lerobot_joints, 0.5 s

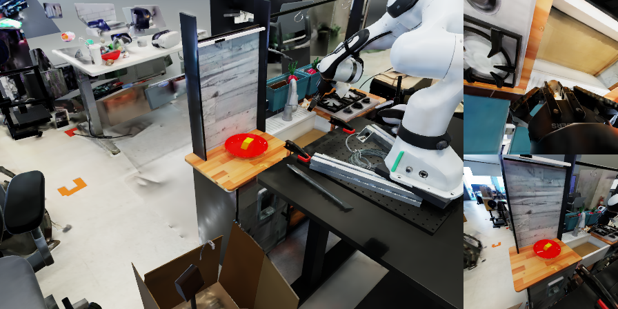R joints -59 72 29 -88 -23 162 -50, 624 -327 46, 33 15 -93, -37 93 2, 27. Camera -324 948 832, 64 -52 -57, -64 -77 0
{"j1.pos": -58.7, "j2.pos": 71.9, "j3.pos": 29.1, "j4.pos": -87.7, "j5.pos": -23.3, "j6.pos": 162.0, "j7.pos": -49.6, "grip.pos": 31}

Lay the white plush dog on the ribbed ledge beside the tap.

{"j1.pos": -57.2, "j2.pos": 78.9, "j3.pos": 30.6, "j4.pos": -78.5, "j5.pos": -23.2, "j6.pos": 161.4, "j7.pos": -52.2, "grip.pos": 0}
